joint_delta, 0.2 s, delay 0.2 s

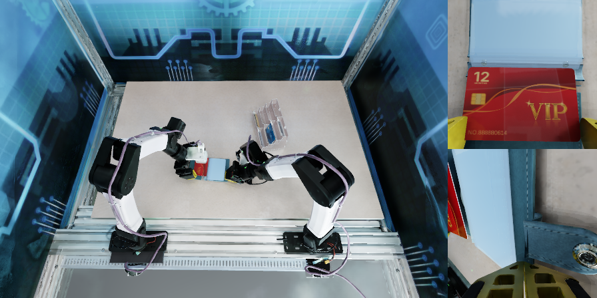R joints 38 105 43 5 -30 52, 246 -6 12, 7 69 -72, -6 -72 -70, 0. L joints -19 106 60 -36 29 73, 296 123 27, -3 -49 -87, -100 7 0, 84. Camera -159 -6 953, 50 1 -87, 1 -100 -1

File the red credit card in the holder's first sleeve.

R501503500485505498500 L490499498501503500489
